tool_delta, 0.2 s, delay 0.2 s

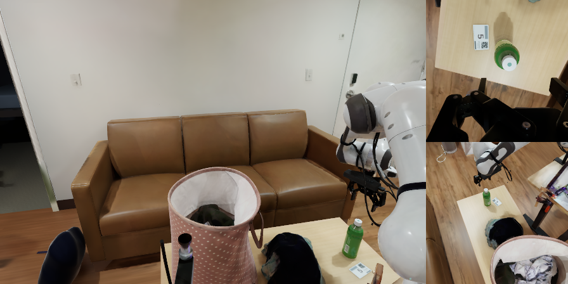R 671 663 879, 0 100 -1, -46 1 89, 88. Camera 953, 0 37 93, 100 0 0

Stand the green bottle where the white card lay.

done
